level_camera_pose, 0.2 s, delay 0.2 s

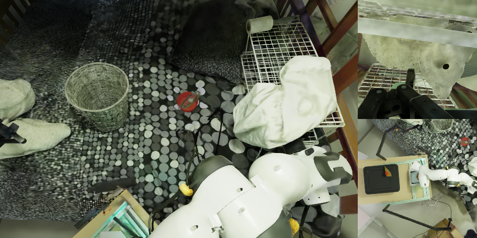R 445 772 391, -7 14 99, -97 23 -10, 72. Camera 1011, 0 89 45, 100 0 0
R611693348493514599403523490072

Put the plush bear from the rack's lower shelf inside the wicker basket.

R613697352496515599403525492073
